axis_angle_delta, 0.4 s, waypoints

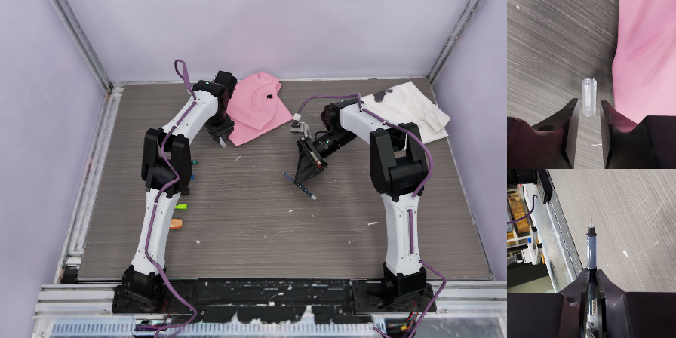R 305 -79 87, -36 81 -46, 35 -34 -87, 9. L 492 153 29, 28 17 -95, 52 -85 0, 21. Camera -159 15 966, 49 3 -87, 0 -100 -3

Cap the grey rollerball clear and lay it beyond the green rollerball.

right rotation: -0.25 0.97 0.01 0.1; gripper: 0.0
left position: 0.2 0.0 -1.6; rotation: -0.09 0.99 0.05 0.1; gripper: 2.0
